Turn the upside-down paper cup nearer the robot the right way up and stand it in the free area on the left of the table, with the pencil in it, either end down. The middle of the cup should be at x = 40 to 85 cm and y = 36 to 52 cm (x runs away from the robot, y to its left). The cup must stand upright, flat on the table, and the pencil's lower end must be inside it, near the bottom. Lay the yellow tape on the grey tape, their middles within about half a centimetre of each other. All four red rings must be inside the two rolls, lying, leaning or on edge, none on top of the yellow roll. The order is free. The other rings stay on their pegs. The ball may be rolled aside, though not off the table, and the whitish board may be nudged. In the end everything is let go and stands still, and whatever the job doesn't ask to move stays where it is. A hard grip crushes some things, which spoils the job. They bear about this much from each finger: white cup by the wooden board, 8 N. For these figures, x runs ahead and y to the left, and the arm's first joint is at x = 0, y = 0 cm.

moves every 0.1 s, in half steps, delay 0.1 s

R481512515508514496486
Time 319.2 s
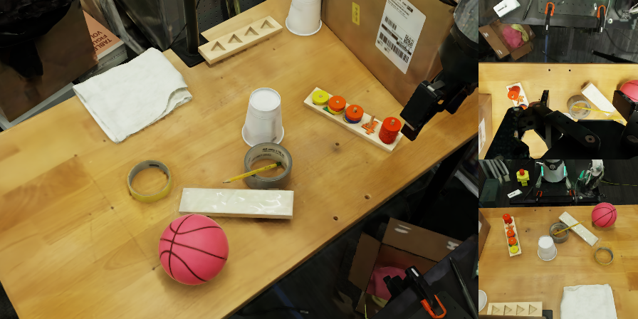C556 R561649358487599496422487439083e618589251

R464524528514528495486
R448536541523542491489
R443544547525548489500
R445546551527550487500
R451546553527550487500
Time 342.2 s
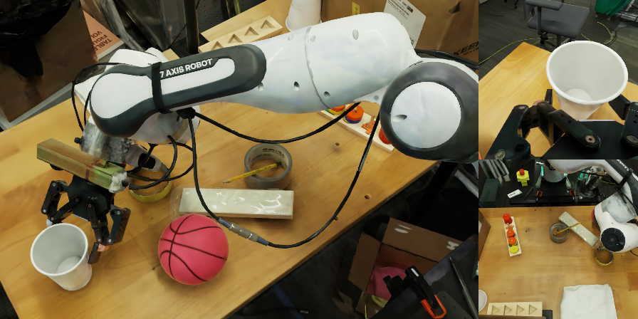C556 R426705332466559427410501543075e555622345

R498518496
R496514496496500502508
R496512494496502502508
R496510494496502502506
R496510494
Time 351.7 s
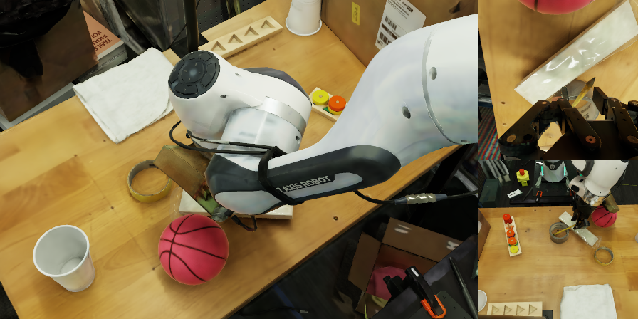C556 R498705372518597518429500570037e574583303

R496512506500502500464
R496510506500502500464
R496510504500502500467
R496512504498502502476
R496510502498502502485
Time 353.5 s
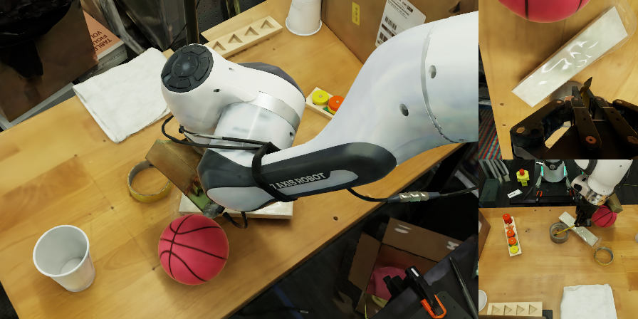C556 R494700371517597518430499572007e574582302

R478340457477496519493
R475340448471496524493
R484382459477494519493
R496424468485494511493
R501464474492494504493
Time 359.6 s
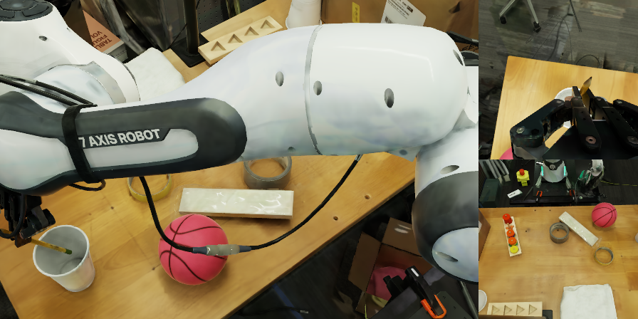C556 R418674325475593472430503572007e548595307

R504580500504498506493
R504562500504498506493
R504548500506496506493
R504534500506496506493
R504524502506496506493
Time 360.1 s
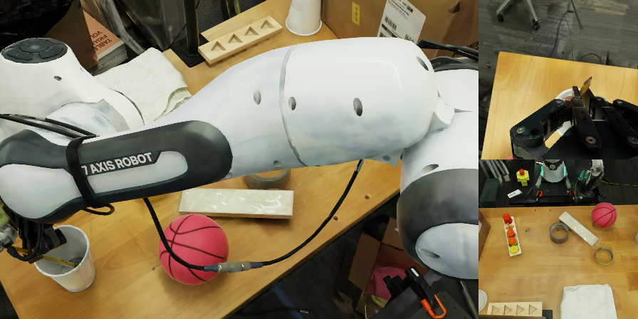C556 R418687325475593472431503572007e546597309

R504516502506496504540
R504510502504496504540
R504508502504496504540
R504508502504496506540
R502508500504496506532
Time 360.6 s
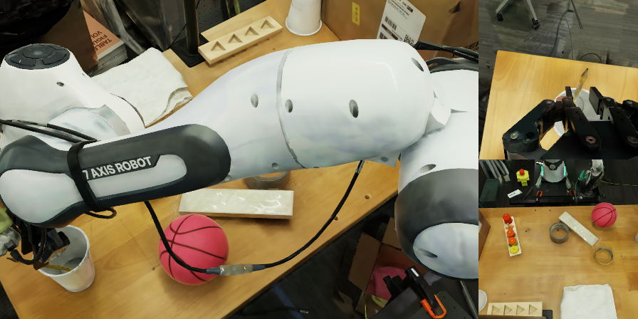C556 R418688325475593472431503572031e545598309

R502508500504496504523
R504506500504498504515
R504502500504498502506
R506498500
R506496498
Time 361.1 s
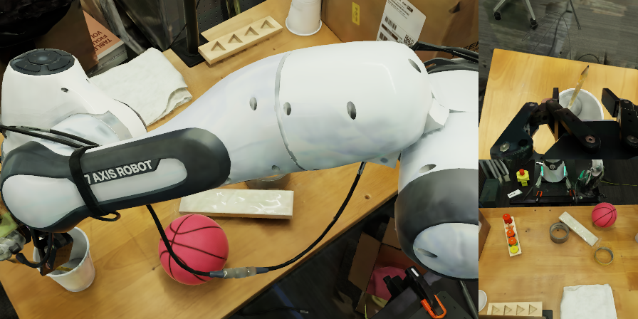C556 R418690326474593473430501571059e546598309

R506494498
R504494498
R504496500
hold
hold
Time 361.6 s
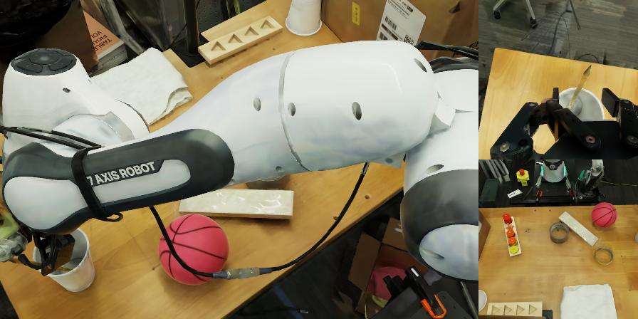C556 R418689325474593474429500571059e546597308

R504468504
R506434508
R509402511
R511382511
R510410507
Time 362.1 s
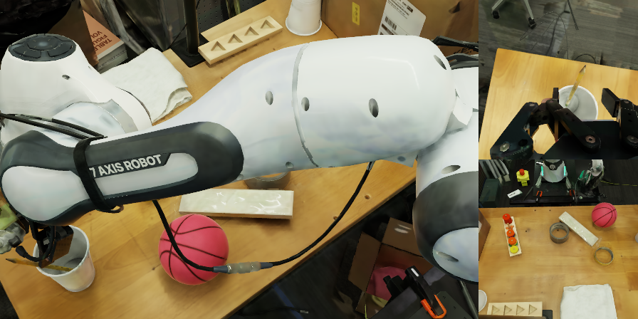C556 R419681326473593475429498570059e549595307

R506446504494502496500
R502480502494502496500
R498500502494504496500
R496502502494504496500
R496502502494504496500
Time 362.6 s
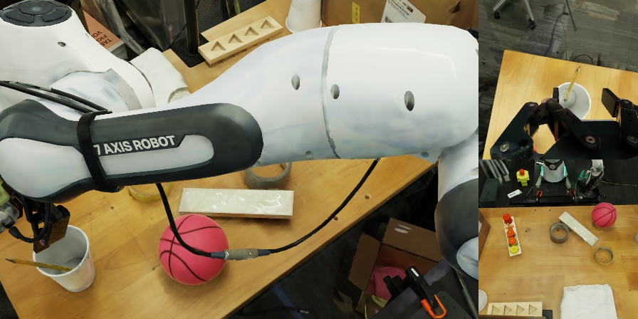C556 R421672327472593476429497570059e551592305

R496502502494502496500
R492500502
R490498501
R490498499
R494498498
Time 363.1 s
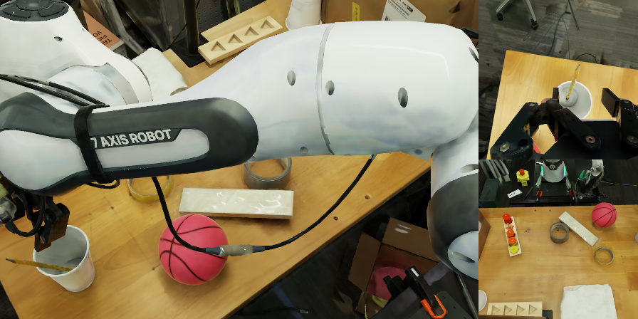C556 R421672328474593474430500571059e550593306

R498498496
hold
hold
hold
hold
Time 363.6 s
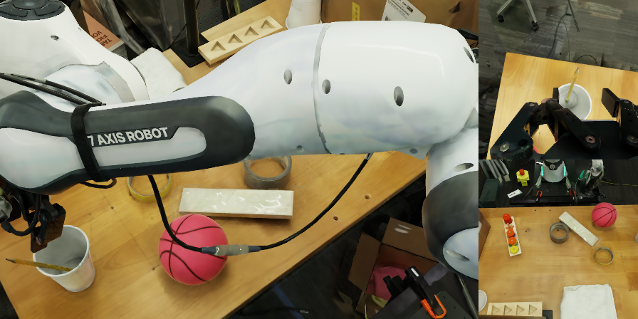C556 R420672327474593473429501571059e550594307

hold
R527504514502504498500
R551508525502508498500
R572514534502512496500
R588514537502514494500
R596514536504514496500
R598512536506514496500
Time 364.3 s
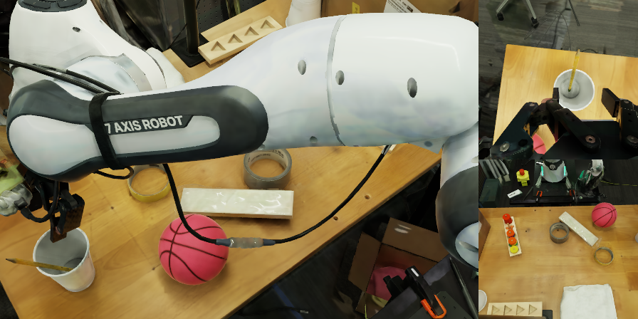C556 R427674332475593474433503574059e554592307

R598514536506514496500
R596514536508514498500
R594516537508514498500
R594516537508514500500
R594516537508514500500
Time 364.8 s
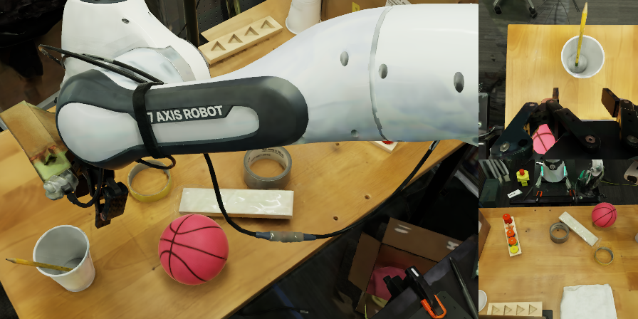C556 R440676339478595476439506579059e561587304

R596514540508514500500
R596514540508514500500
R594514539508512500500
R592514537508512500500
R592514537506512500500
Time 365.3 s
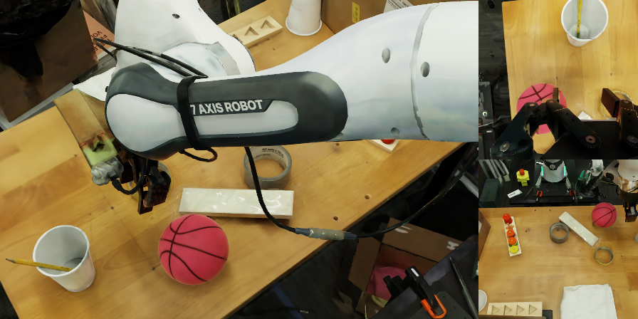C556 R457679347480596480448507585059e569583300

R592514537508512500500
R590514539508510500500
R590512539508510500500
R590512539508510500500
R592514539508510500500
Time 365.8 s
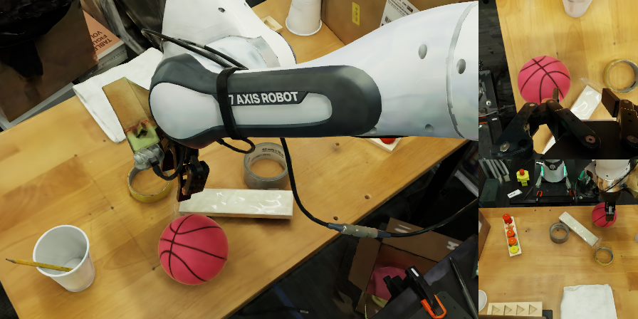C556 R470682354482597482455508589059e574581297

R592514539510510501500
R592514539510510499500
R592514539510508499500
R594514541512508499500
R594514543512508497500
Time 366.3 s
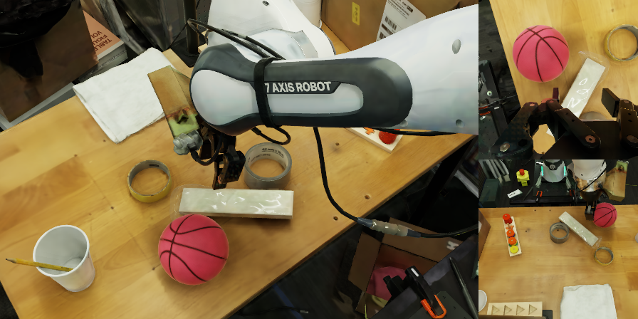C556 R484684361483597484464509593059e579580295

R594516543512508497500
R594516541512508497500
R592516541512508497500
R594514541510508497500
R592514541510508497500
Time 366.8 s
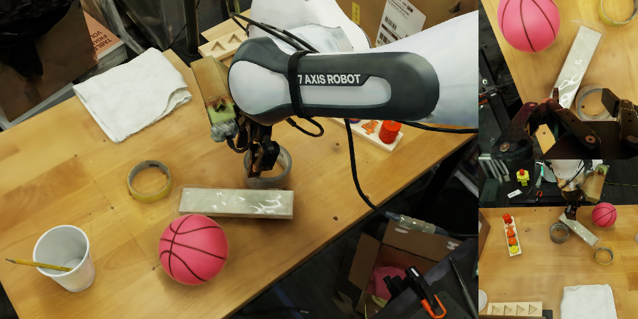C556 R499687368485598487472508596059e583579293

R592514541510508497500
R592514541512508497500
R592514541512506497500
R592514539512506497500
R590514539510506497500
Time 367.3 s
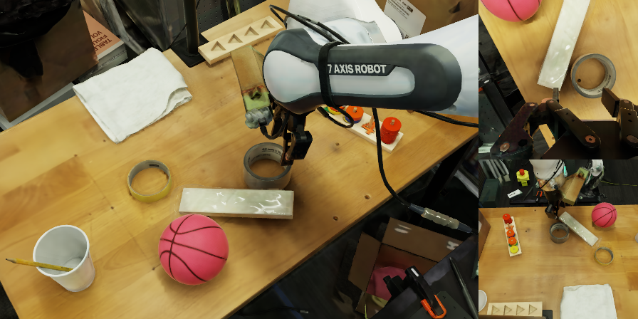C556 R515690377488599490482508598059e585579292

R590514539510506497500
R590514539510506495500
R590514539510506495500
R588516539510506495500
R588516539510508497500
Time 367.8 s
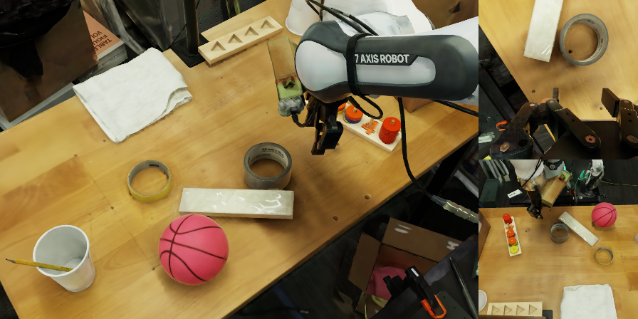C556 R529692384490599492490507599059e587579292

R588516539510508497500
R588518539510506495500
R586518541510506495500
R584520541508506494500
R584522543508506494500
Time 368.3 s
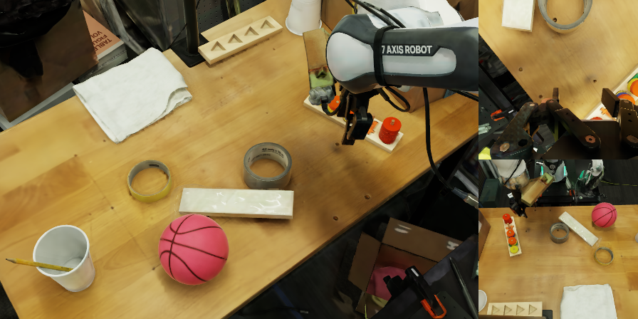C556 R545695391493600495500505600059e589579293

R584522545508506494500
R584522545508506492500
R580522545508504494500
R570518542508504494500
R558516539506502494500
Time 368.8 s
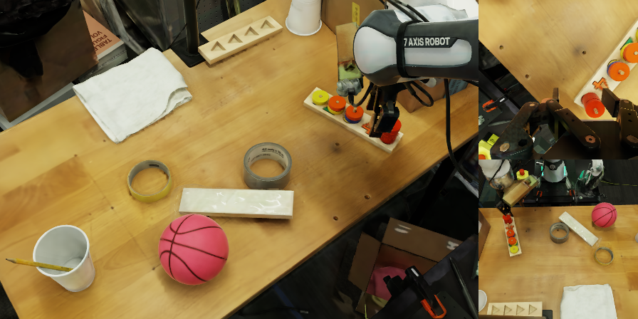C556 R560698398496600497508504600059e590579296

R540510530506498496500
R532508530506498496500
R530508528506496496500
R530506528506496496500
R531506526506496496500
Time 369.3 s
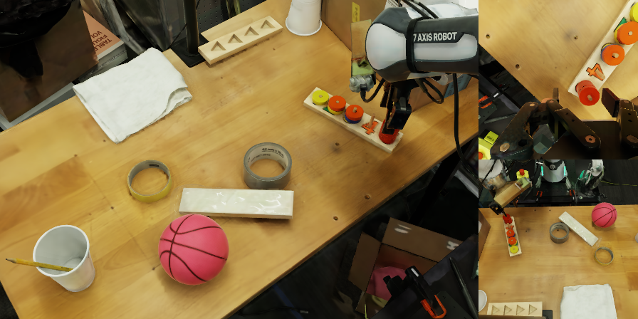C556 R566699401497600497512503599059e590579298

R531506526506496496500
R529506526506496496500
R529506526506496496500
R525506523506496496500
R521506521506494496500
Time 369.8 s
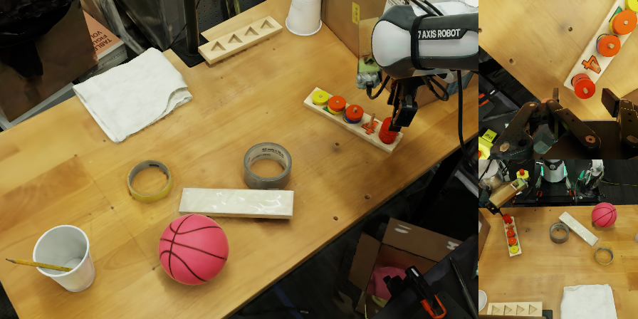C556 R570700403498600497514503599059e590580299

R515504519506494496500
R513504517506494498500
R511504515506494498500
R511504515506494498500
R509504511504494498500
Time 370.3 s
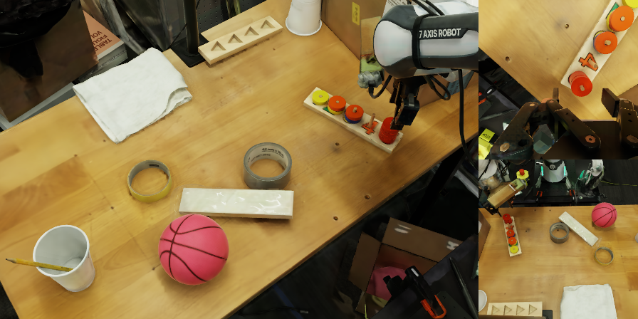C556 R571700404499600498514502599059e590580300

R506502506
hold
hold
R496500498
R496500498
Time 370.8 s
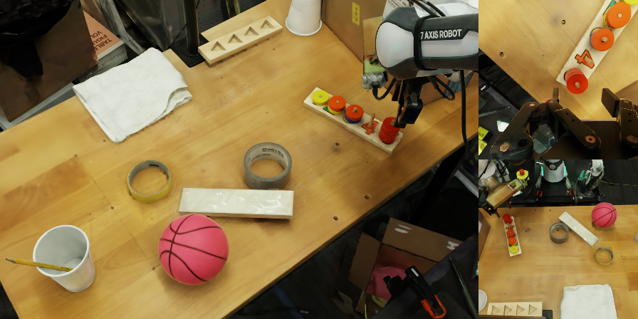C556 R572700405500600500512500599059e590580300

hold
hold
hold
hold
R500524500
R500548502
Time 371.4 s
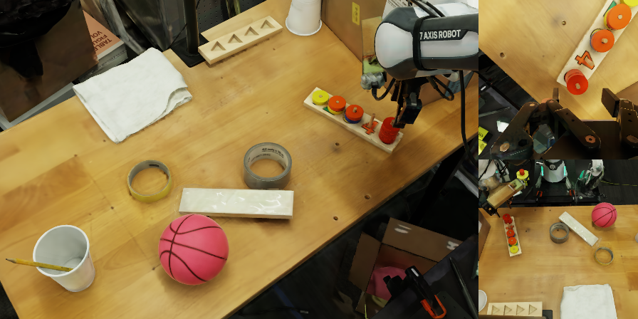C556 R572701405500600500512500599059e590580301

R500570502
R498584500
R498578498
R496568498
R496550498500500502490
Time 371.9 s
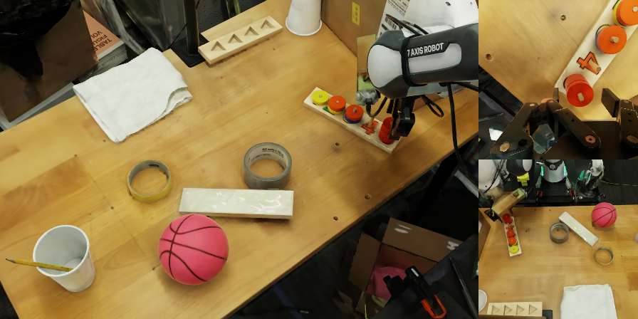C556 R573712406501600500511500599059e588582307

R494538498500500504490
R494526496500502504492
R494518496
R494512496
R492506494
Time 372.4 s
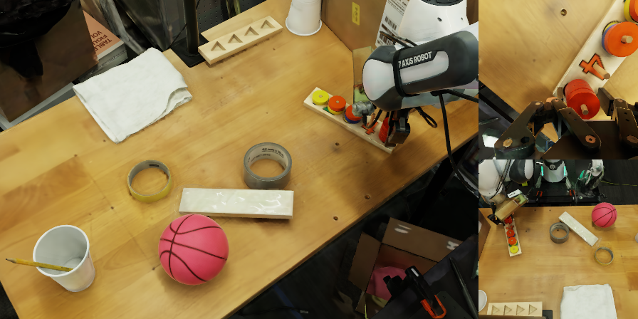C556 R573718406502600500511500599048e586583311

R492504494500502504460
R492502494500502506460
R492502494500502506460
R494504494500502504464
R496504494500500502464
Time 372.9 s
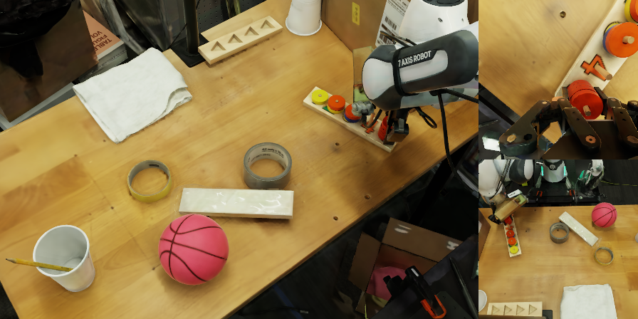C556 R572719407500600500512500599036e586583312

R496504494500500502464
R496504494
R498504494
R498504494
R498504494
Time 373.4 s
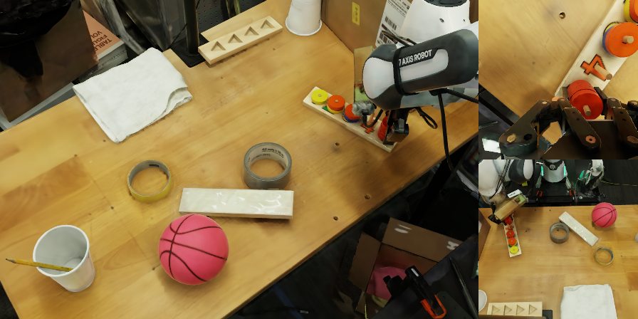C556 R572719407500600501512499599036e586583311

R499488490
R501470486
R501454486
R501438488
R500424492
R502418494
R504408496
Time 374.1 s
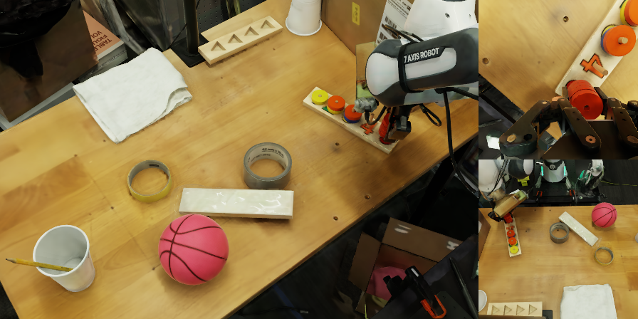C556 R572714405498600501512499599036e587582307

R506402498
R496398498
R486398497498500494490
R467422490498500494490
R449448485498502492490
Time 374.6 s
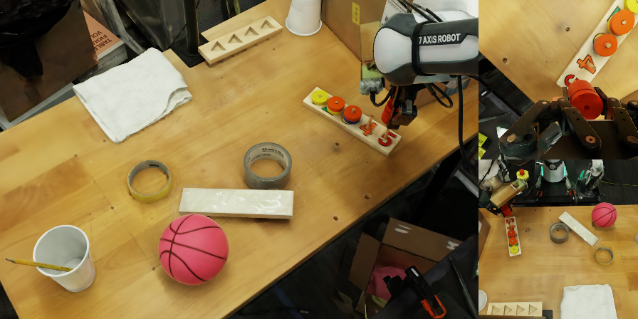C556 R569701404496600501511500599036e590580299

R439470481498504492490
R435482480498504492490
R435488478498504492490
R437490478498504492490
R437490478498506492490
